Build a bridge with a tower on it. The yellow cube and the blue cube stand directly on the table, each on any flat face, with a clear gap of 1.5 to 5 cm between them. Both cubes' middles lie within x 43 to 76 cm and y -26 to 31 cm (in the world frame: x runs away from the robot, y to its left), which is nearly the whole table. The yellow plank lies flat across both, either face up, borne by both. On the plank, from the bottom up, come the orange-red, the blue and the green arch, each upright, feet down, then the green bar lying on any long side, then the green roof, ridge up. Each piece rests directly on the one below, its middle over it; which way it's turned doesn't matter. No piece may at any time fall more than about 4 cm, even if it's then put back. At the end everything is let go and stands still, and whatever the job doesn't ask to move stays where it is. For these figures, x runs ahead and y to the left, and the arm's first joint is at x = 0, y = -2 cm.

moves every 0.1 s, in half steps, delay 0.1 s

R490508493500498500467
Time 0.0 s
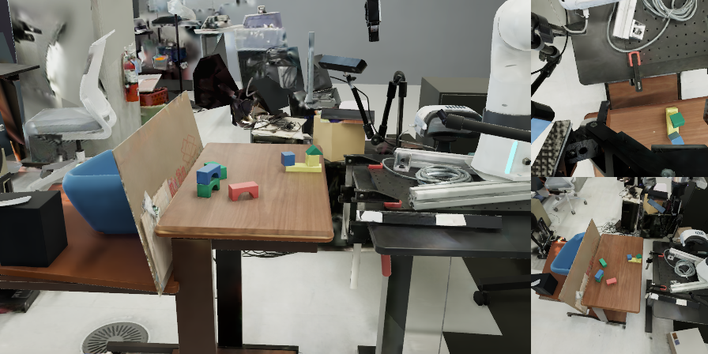C520 R570536583511599489483491402087e668441539

R483518487502496502467
R458542469504490504469
R441560458506488506480
R423578445506484506489
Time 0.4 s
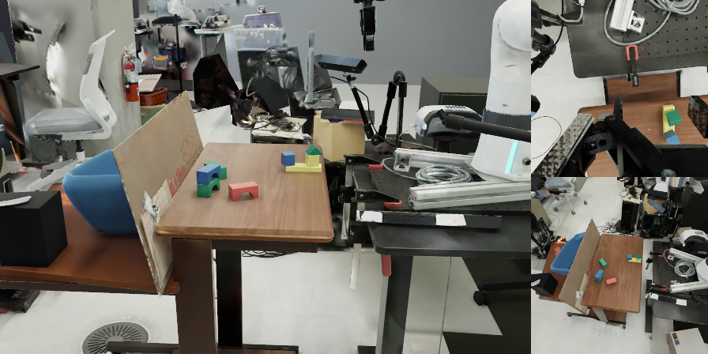C520 R565541579510599491489492401060e664440540

R417584445506482506500
R418588443505482508500
R417590445505484508500
R423592447503484508500
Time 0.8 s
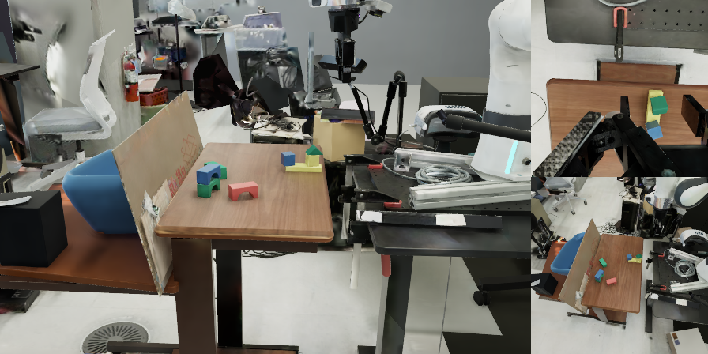C520 R548558567506600497503496400054e648437543

R425592449503484508500
R440580460504488506500
R456572471502492504500
R477546486
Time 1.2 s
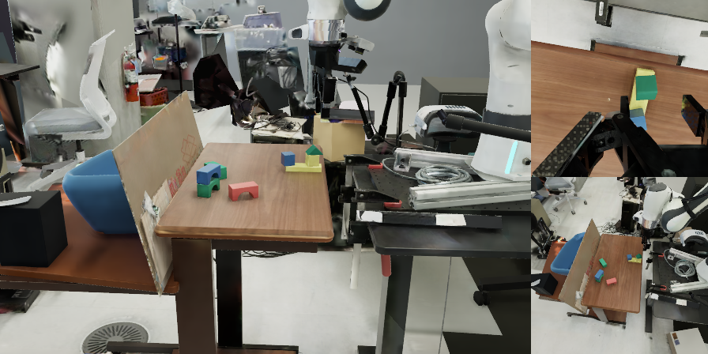C520 R535576558501600500513500401054e627438544

R486532493500498502500
R496512498
R498504498
hold
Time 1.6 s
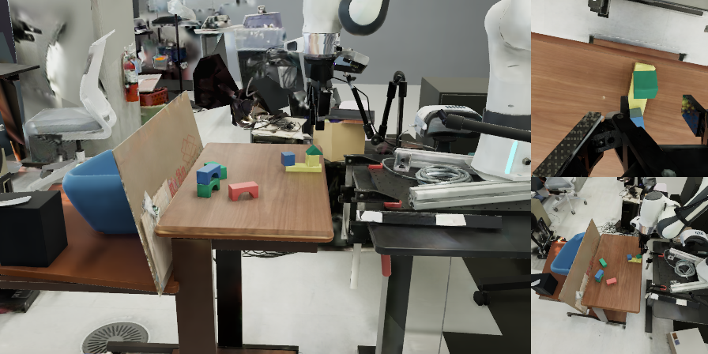C520 R532582556500600500514500401054e620439544

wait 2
R500510500
R498520500
R496544502
R494558502
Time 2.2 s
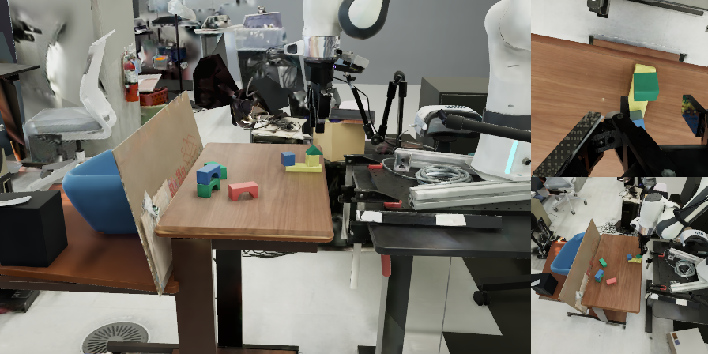C520 R532585556500600500514500401054e618440544

R494558502
R496546500
R498526500500498500460
R498516500500498500460
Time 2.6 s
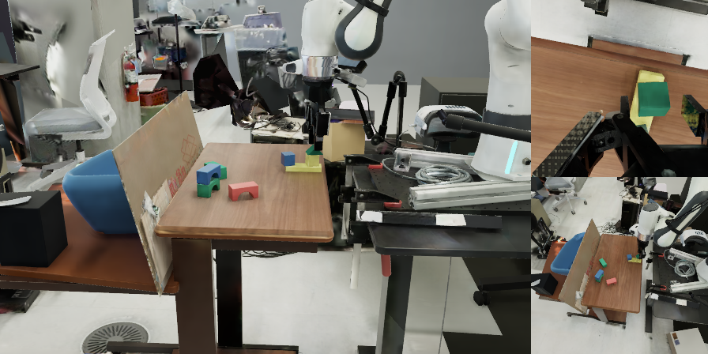C520 R532595557500600500514500401053e609444544

R498506500500500500460
R498504500500500500460
R498502500500500500469
R498502500500500500471
